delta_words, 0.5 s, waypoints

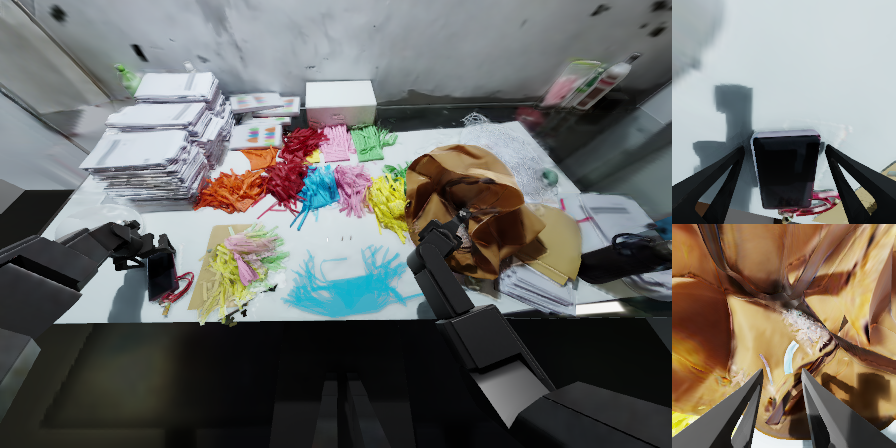R 350 553 276, 57 64 51, 67 0 -75, 43. L -619 624 218, 0 100 0, 87 0 49, 99. Base. Camera 641, 0 87 49, 100 0 0

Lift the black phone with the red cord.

R right 0 open 1 L left 2 down 4 tipaway 0 close 40 B500500500
